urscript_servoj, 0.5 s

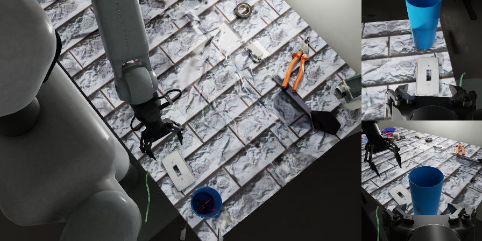R joints 28 -63 -105 115 31 22 -50, 119 -345 139, 60 54 -58, 67 -74 0, 89. L joints -23 -74 100 -120 -75 28 -16, 180 -117 88, -7 -53 -84, -99 13 0, 89. Camera 106 -268 1149, 15 18 -97, 78 -63 0
servoj([0.4802, -1.1011, -1.8396, 2.0055, 0.5391, 0.3923, -0.8767]) # right
rq_move(3) # right
servoj([-0.3982, -1.2905, 1.7452, -2.0891, -1.3050, 0.4835, -0.2829]) # left
rq_move(1) # left

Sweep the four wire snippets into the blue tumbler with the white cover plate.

halt
